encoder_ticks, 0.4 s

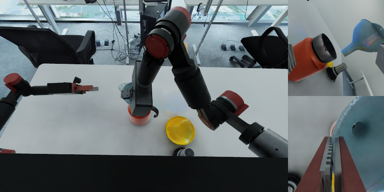R joints 158 -119 -119 -76 29 129 -32, 347 34 288, 12 19 -97, 99 3 12, 2. L joints -101 -67 99 -77 -115 83 34, 459 235 213, 7 -100 0, -50 -4 87, 70. Torso joints 619. Base. Head 0 60. Camera 109 3 734, 52 0 -86, 1 -100 1
3848,698,691,1187,2375,3516,1678,2,895,1291,3172,1171,740,2994,2433,70,619,0,0,2048,2048,2732

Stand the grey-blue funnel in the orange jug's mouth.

3906,699,654,1265,2340,3526,1518,0,895,1291,3172,1171,740,2994,2433,70,619,0,0,2048,2048,2732
